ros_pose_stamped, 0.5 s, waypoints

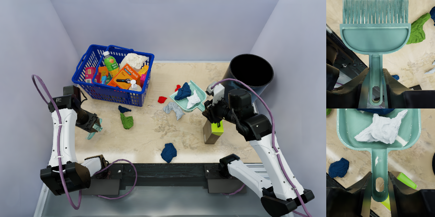R 208 -184 283, 63 51 -59, 64 -77 1, 26. L 167 313 196, 13 3 -99, 90 -41 11, 21. Camera -163 9 978, 48 -1 -88, 0 -100 1
right_pose: {position: {x: 0.2077, y: -0.1839, z: 0.2832}, orientation: {x: -0.838, y: -0.304, z: -0.428, w: 0.148}}
right_gripper: {position: 0.0256}
left_pose: {position: {x: 0.1675, y: 0.3133, z: 0.1961}, orientation: {x: 0.839, y: 0.540, z: 0.061, w: 0.024}}
left_gripper: {position: 0.0214}

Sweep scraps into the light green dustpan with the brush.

right_pose: {position: {x: 0.2468, y: -0.2476, z: 0.3298}, orientation: {x: -0.861, y: -0.192, z: -0.462, w: 0.094}}
right_gripper: {position: 0.0003}
left_pose: {position: {x: 0.1841, y: 0.3165, z: 0.2049}, orientation: {x: 0.869, y: 0.476, z: 0.137, w: 0.023}}
left_gripper: {position: 0.0000}
